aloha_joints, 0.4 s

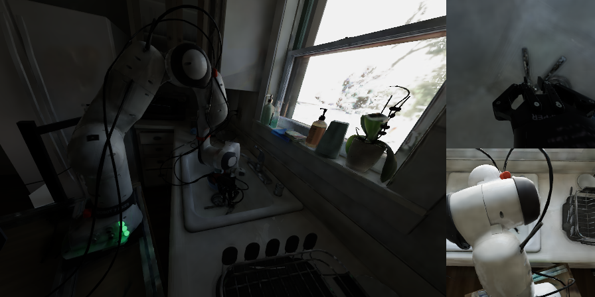R joints 2 34 -6 -132 -24 159 6, 469 -53 -102, -10 -20 -98, -26 95 -16, 34. Camera 61 -490 498, 56 72 -42, 82 -57 11
[0.035, 0.586, -0.106, -2.310, -0.419, 2.769, 0.113, 0.39]

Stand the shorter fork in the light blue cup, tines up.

[-0.167, 0.750, 0.070, -2.072, -0.311, 2.541, -0.220, 0.39]
